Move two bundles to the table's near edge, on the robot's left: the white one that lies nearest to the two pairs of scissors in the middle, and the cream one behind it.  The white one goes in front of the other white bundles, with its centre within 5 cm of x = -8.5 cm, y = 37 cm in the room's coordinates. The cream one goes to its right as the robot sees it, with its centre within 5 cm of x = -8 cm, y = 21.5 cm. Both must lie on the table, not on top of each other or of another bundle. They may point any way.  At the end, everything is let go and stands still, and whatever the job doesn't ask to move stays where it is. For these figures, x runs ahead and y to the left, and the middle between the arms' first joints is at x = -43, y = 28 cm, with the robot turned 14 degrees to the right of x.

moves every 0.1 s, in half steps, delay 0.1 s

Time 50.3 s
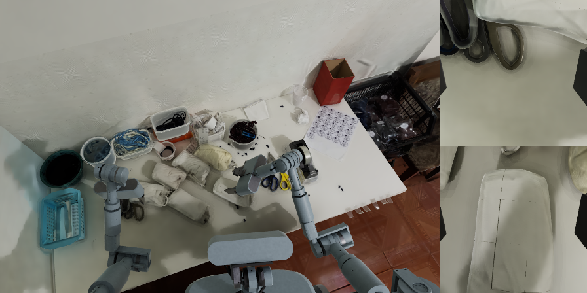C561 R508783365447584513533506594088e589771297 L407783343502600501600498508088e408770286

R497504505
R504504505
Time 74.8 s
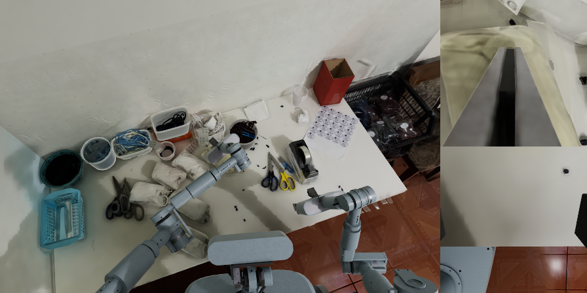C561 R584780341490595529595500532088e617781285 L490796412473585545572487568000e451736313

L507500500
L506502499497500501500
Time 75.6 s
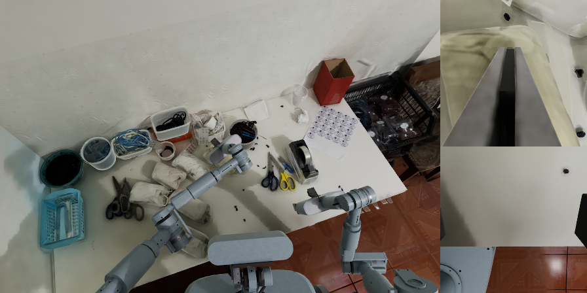C561 R584780341490595529595500532088e617781285 L492796411474585546574487567000e452735313

L506502499
L507500500
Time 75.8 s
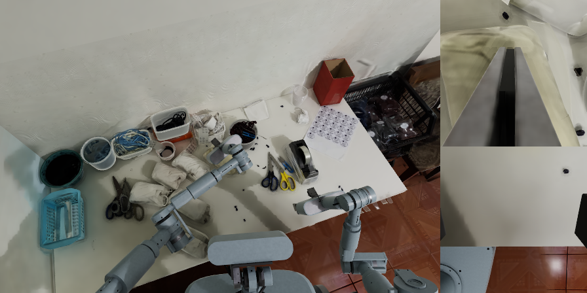C561 R584780341490595529595500532088e617781285 L492796411474585546574487566000e452735313

L507500500
L504502500
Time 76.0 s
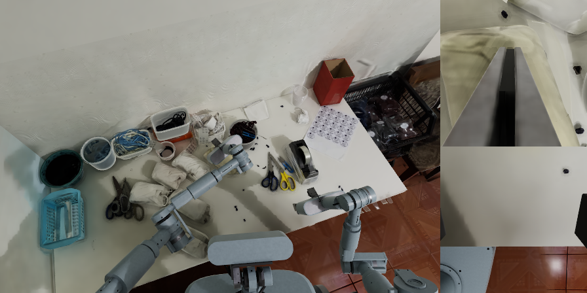C561 R584780341490595529595500532088e617781285 L493796411474585546574487566000e452735313

hold
hold
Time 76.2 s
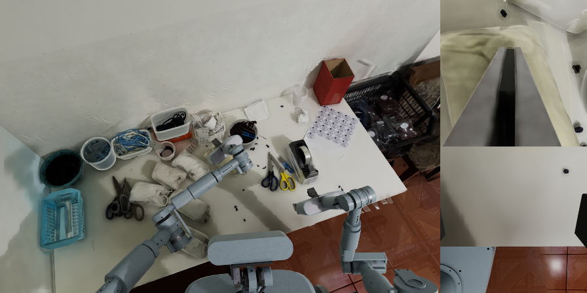C561 R584780341490595529595500532088e617781285 L493796411474585546574487566000e452735313

hold
hold
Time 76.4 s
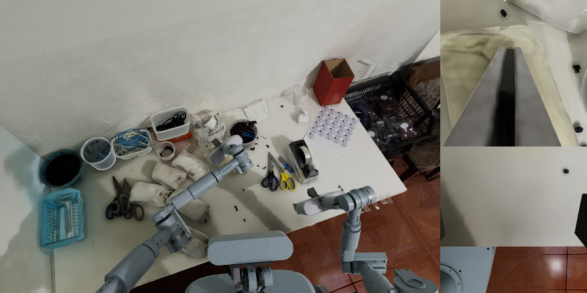C561 R584780341490595529595500532088e617781285 L493796411474585546574487566000e452735313

L500500500500500500500
hold
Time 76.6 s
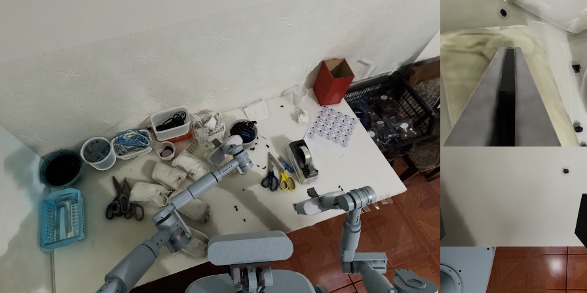C561 R584780341490595529595500532088e617781285 L493796411475585546574487566000e452735313

hold
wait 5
L498484496
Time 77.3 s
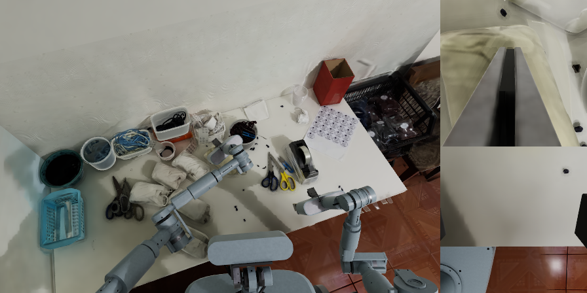C561 R584780341490595529595500532088e617781285 L493796411475585546574487566000e452735313

L495468492
L492466486501496498540
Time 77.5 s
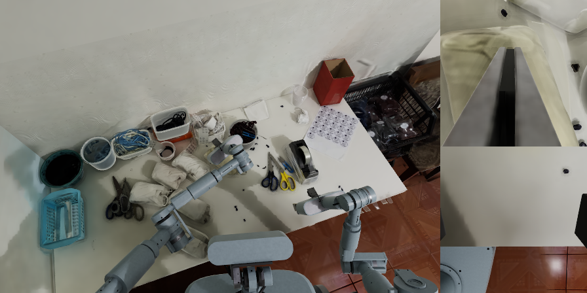C561 R584780341490595529595500532088e617781285 L494794410475585546574486566000e451736313

L488468478504494498540
L491484488503496499540e496522488
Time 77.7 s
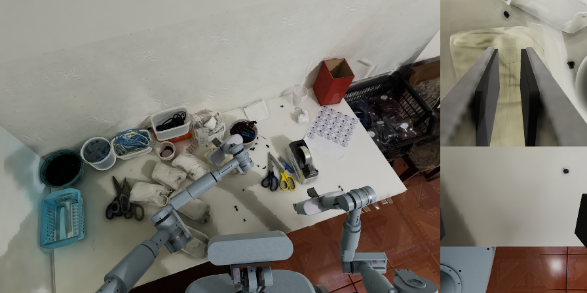C561 R584780341490595529595500532088e617781285 L493791409475585546573486566014e451736313

L497498498500500500540e505512492
L501502498498500499539
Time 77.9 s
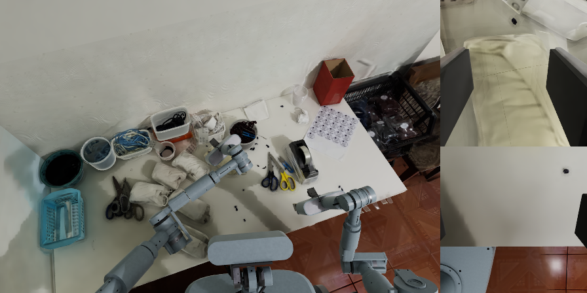C561 R584780341490595529595500532088e617781285 L491789407474585546572485568059e449739312

L500500500501500498520
hold
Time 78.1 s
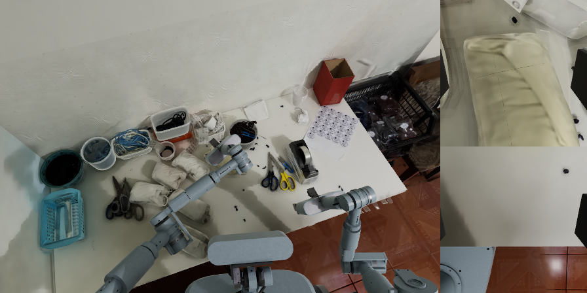C561 R584780341490595529595500532088e617781285 L491789407474585546572485568087e450739312

hold
hold
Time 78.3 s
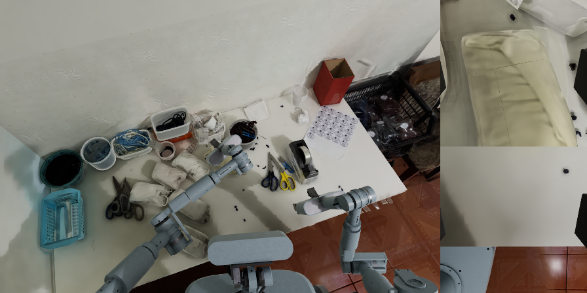C561 R584780341490595529595500532088e617781285 L492789407475585546572485568089e450739312

hold
L496520510509492501500
L491542518515484502500
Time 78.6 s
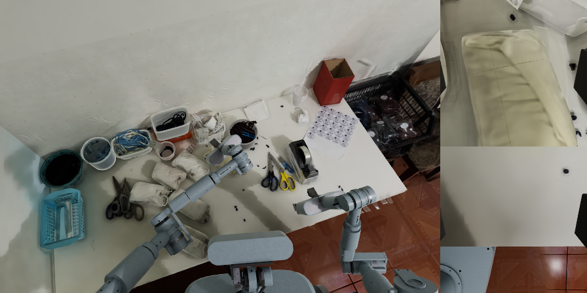C561 R584780341490595529595500532088e617781285 L492790408474584547571483568089e450740311

L492552514512488503500
L495548508508492503500
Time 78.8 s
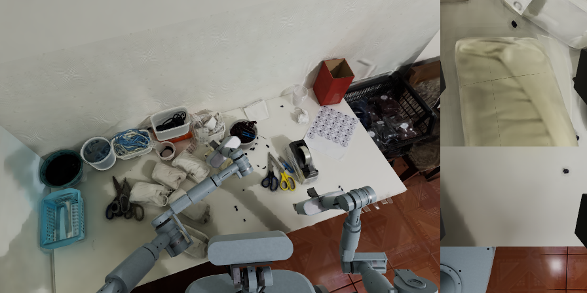C561 R584780341490595529595500532088e617781285 L490793409471582549568481571089e451741311

L498542503
L500534500
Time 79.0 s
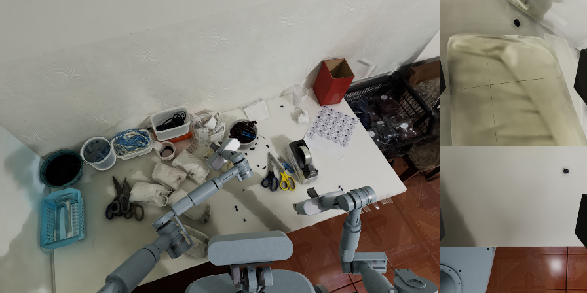C561 R584780341490595529595500532088e617781285 L490799411469580551566479573089e452742310

L502530504
L506530506
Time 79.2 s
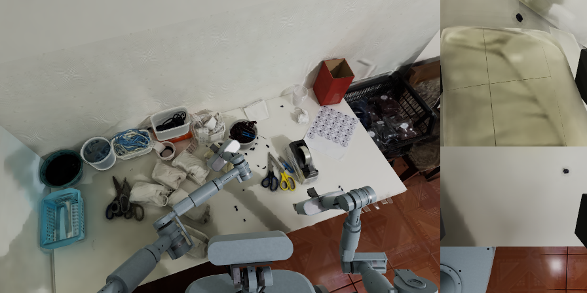C561 R584780341490595529595500532088e617781285 L490803411469580551565479573089e452742309

L505526508
L503526507
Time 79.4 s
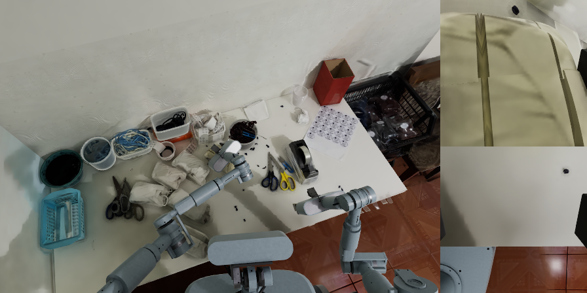C561 R584780341490595529595500532088e617781285 L492805412469579552565477572089e453740310

L501514503500502500460
L498504499500502500460
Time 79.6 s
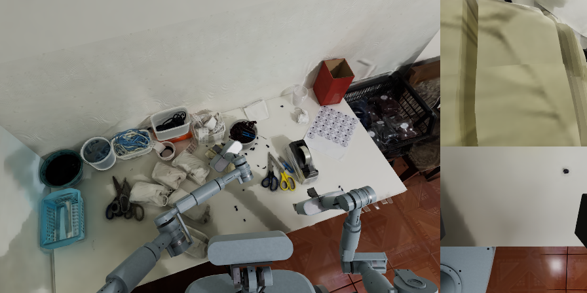C561 R584780341490595529595500532088e617781285 L493807413470579553566477572087e453738311

L499504497499500502460
L499504497499500502460
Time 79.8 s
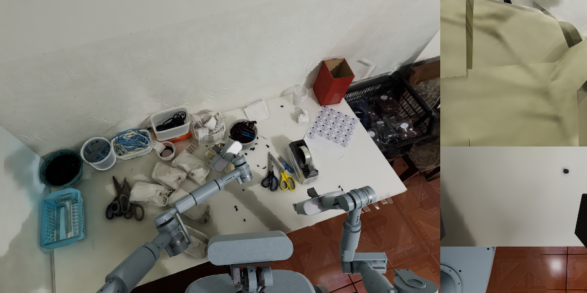C561 R584780341490595529595500532088e617781285 L493807413470579553566477572084e453738311

L499504497498500499460
L501484498
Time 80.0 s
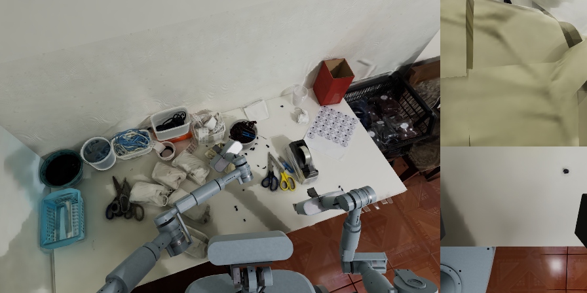C561 R584780341490595529595500532088e617781285 L493806413469579553566477572084e453738311

L502464497
L506438499500500500460
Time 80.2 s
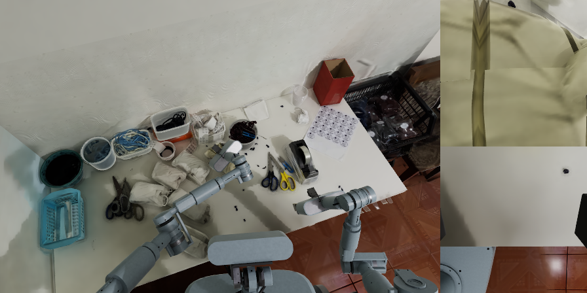C561 R584780341490595529595500532088e617781285 L492805412469580552565478572077e453738312

L508420498500500500460e502492504
L509416501503502499460e504488505
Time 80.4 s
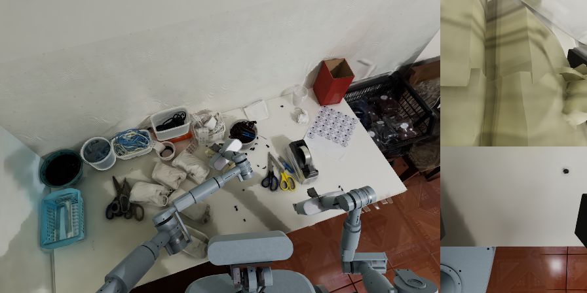C561 R584780341490595529595500532088e617781285 L491799411469580551565480573073e452737312

L510424499501500498460
L504456500
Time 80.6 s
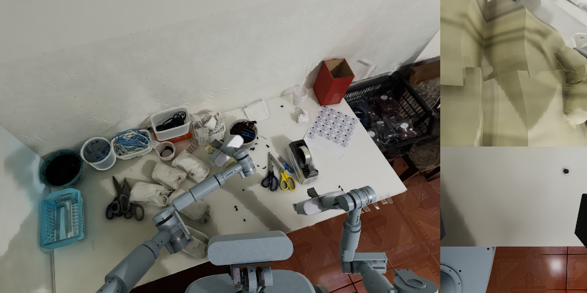C561 R584780341490595529595500532088e617781285 L493791411469580551566479572073e452736313

L503488502
hold
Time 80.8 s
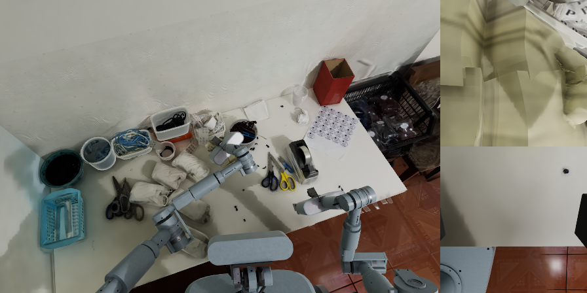C561 R584780341490595529595500532088e617781285 L493787411469580552565478572072e452735313

hold
L508492468498510499490
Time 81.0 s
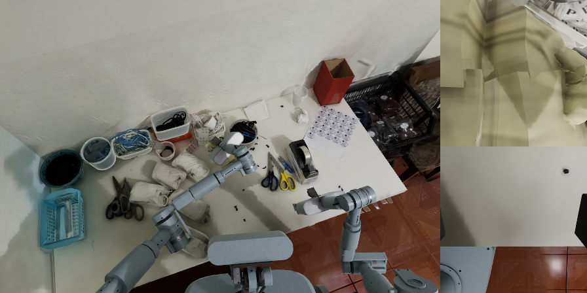C561 R584780341490595529595500532088e617781285 L493787411469580552565478572072e452735313

L516484437494520499490
L525484407490530496490
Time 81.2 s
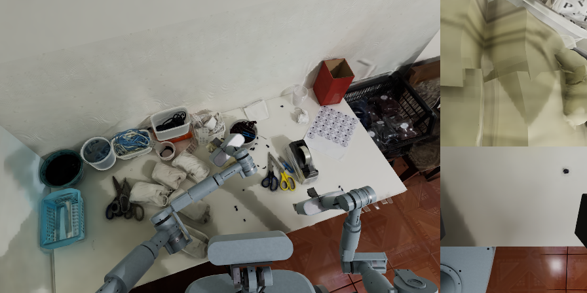C561 R584780341490595529595500532088e617781285 L495785407473581552569479569072e449739312

L529484386490536496490e477588446
L532492374489542495490e486592435
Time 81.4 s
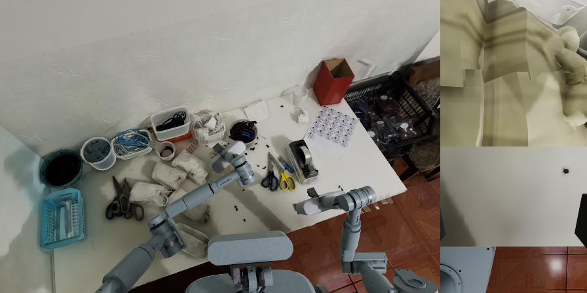C561 R584780341490595529595500532088e617781285 L497782397479582553577481561072e446746309

L536502367485542493490
L533502367487542494490
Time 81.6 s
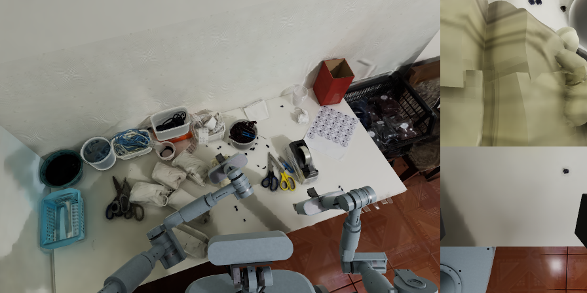C561 R584780341490595529595500532088e617781285 L500782386487585552584482552072e445754303

L530504368489542495490
L520508369490536496490e490554444
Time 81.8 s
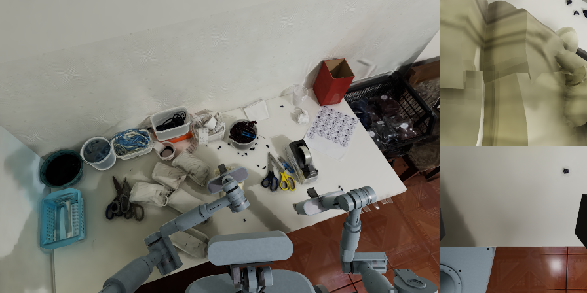C561 R584780341490595529595500532088e617781285 L505781369498588548592482535072e441761298

L516510369490532496490e498554440
L511514368492524497490
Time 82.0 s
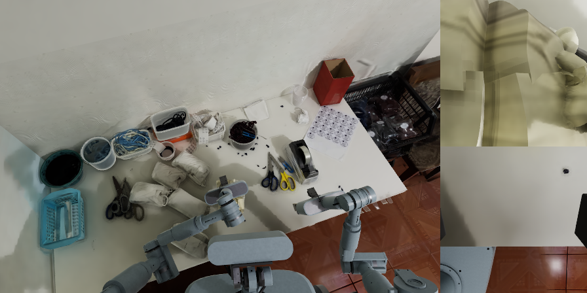C561 R584780341490595529595500532088e617781285 L506782359504589546595483526072e440765294

L505514371494518499490
L503514382494516499490
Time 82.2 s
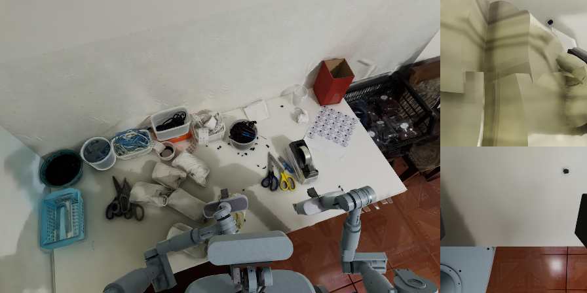C561 R584780341490595529595500532088e617781285 L507783341509590542597483516072e440771286

L500514390497512498490e587570326
L503518415498508496490e588552329
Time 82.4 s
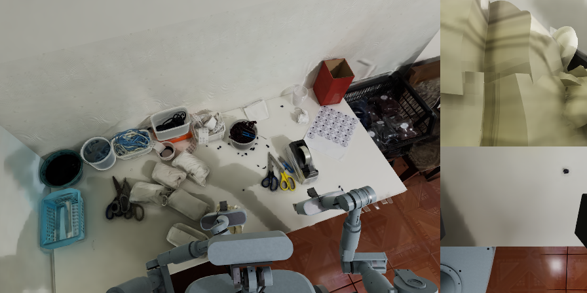C561 R584780341490595529595500532088e617781285 L506785330510591541598484510072e443777275

L506524438495506497490
L503524495500502500490
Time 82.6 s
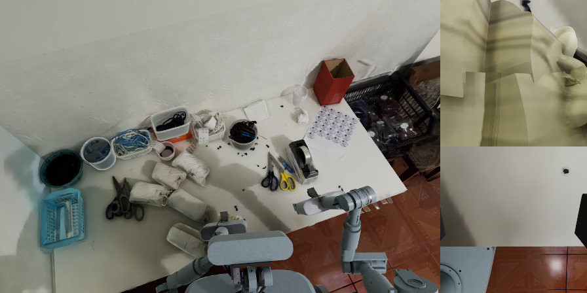C561 R584780341490595529595500532088e617781285 L507787322513591539598483507072e452782258

L504528535503500499490
L498528560506500501490
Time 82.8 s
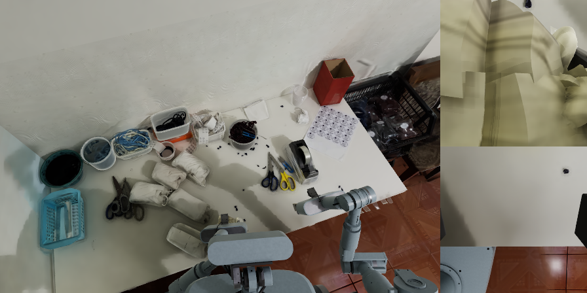C561 R584780341490595529595500532088e617781285 L508789323513591540598483507072e453783253

L498530567508500503490
L498534560509500501490e461502528
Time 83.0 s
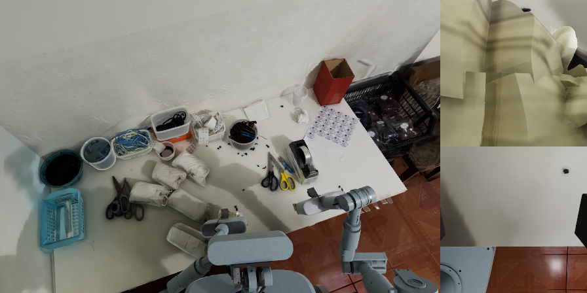C561 R584780341490595529595500532088e617781285 L508792330513590542598483506072e451783255

L499538551507500500490e459504524
L497540543506500501490
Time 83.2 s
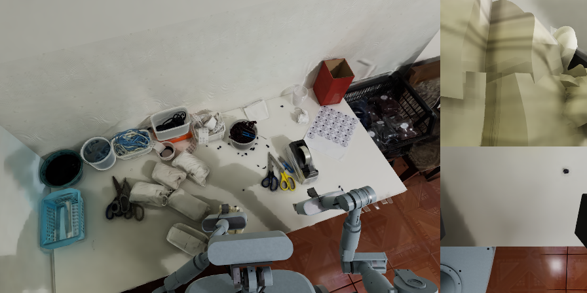C561 R584780341490595529595500532088e617781285 L508796336513588545598483505072e447783257

L498542534505498503490
L498538522
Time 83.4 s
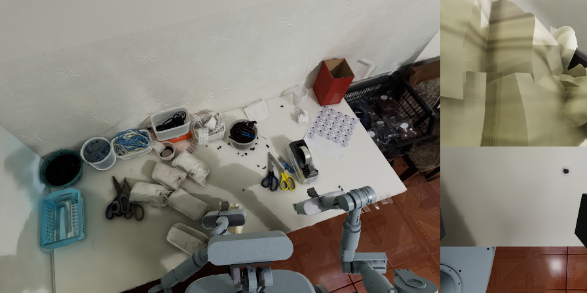C561 R584780341490595529595500532088e617781285 L508800340513587547598483505072e444784258

L498532515502500501490
L499516506503500499518
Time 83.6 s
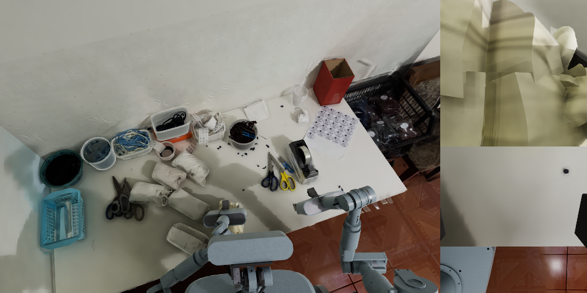C561 R584780341490595529595500532088e617781285 L508804342512587548598483505072e443784258

L497504501502500501518
L498502499500500500512
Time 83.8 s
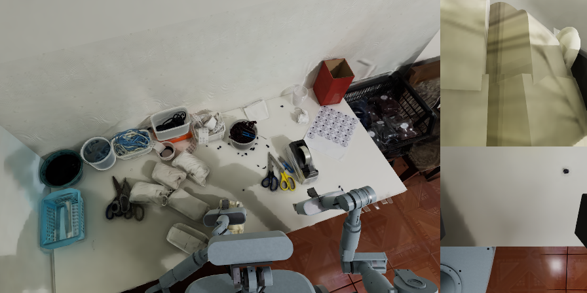C561 R584780341490595529595500532088e617781285 L508804343513586549598483505077e442784258

hold
hold
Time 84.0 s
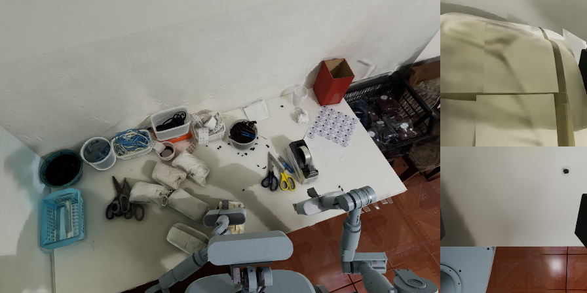C561 R584780341490595529595500532088e617781285 L508805343512586549598483505089e442784258

hold
hold
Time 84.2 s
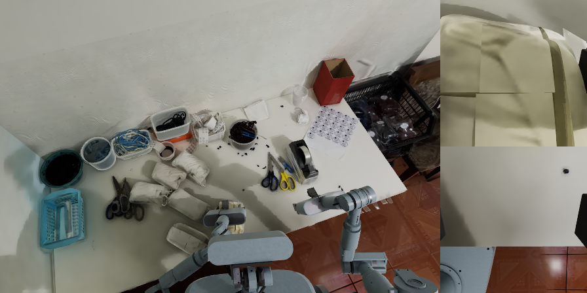C561 R584780341490595529595500532088e617781285 L508805343512586549598483505089e442784258

hold
hold
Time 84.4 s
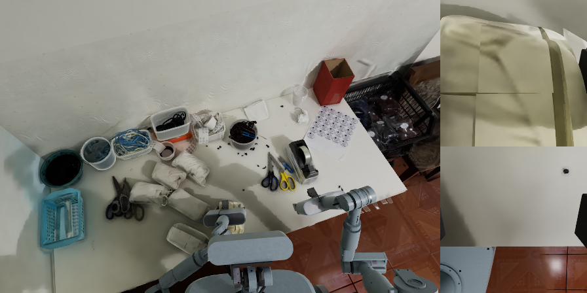C561 R584780341490595529595500532088e617781285 L508805343512586549598483505089e442784258

hold
L500476507
L500452514
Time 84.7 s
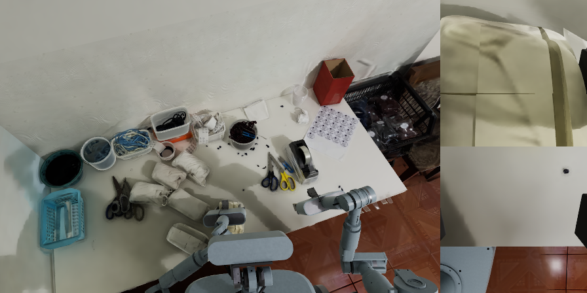C561 R584780341490595529595500532088e617781285 L508805343512586549598483505089e442784258

L503416525
L503390533
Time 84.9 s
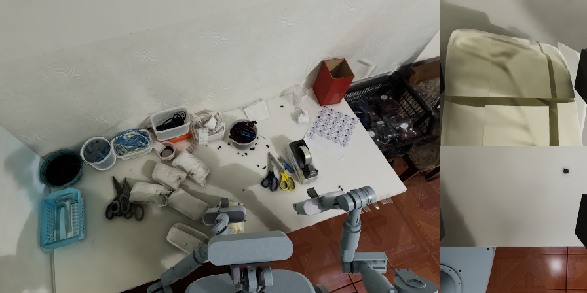C561 R584780341490595529595500532088e617781285 L507799344512587548599484505089e445782262

L505390534e530454585
L504402528e517452586
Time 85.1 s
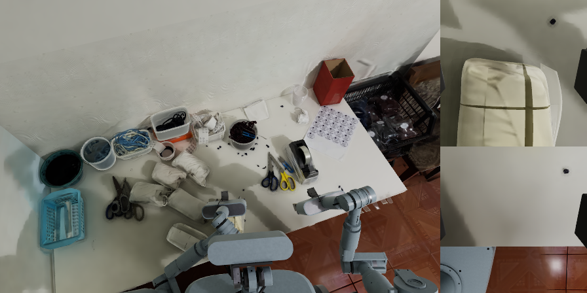C561 R584780341490595529595500532088e617781285 L508787347512587548599484505089e449778269

L500444519
L502480508
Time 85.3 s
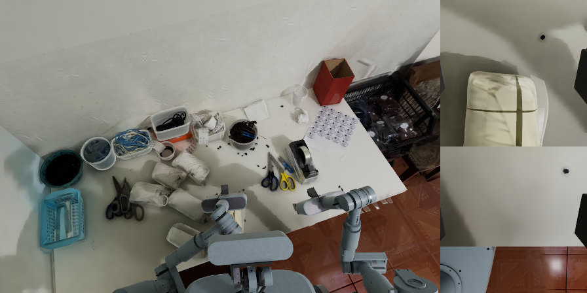C561 R584780341490595529595500532088e617781285 L507781349511587548599484505089e450775275

hold
hold
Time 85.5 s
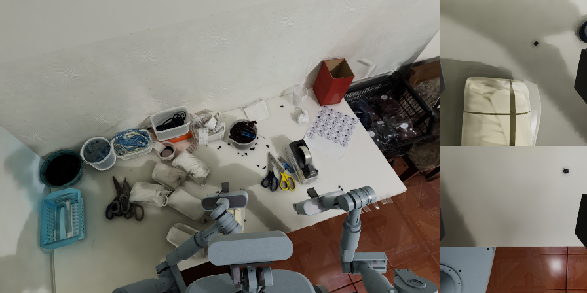C561 R584780341490595529595500532088e617781285 L508777351513586549598483505089e451774277

hold
hold
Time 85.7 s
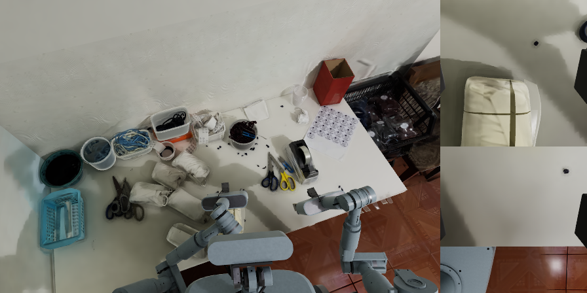C561 R584780341490595529595500532088e617781285 L508777351513586549598483505089e451774277

hold
hold
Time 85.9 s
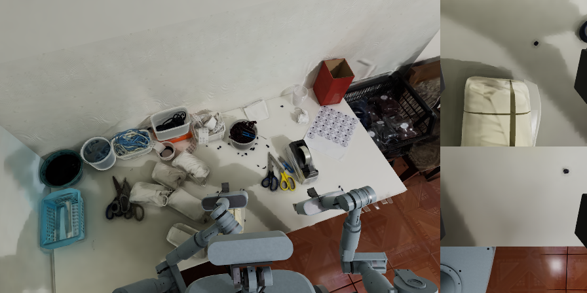C561 R584780341490595529595500532088e617781285 L508777351513586549598483505089e451774277

hold
hold
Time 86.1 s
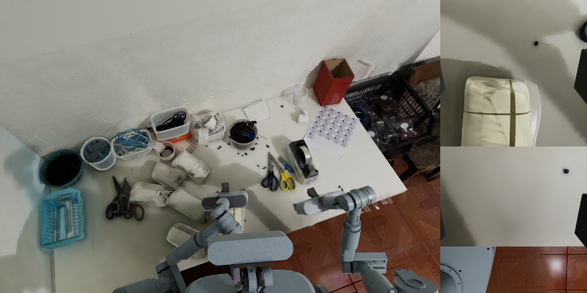C561 R584780341490595529595500532088e617781285 L508777351513586549598483505089e451774277

hold
hold
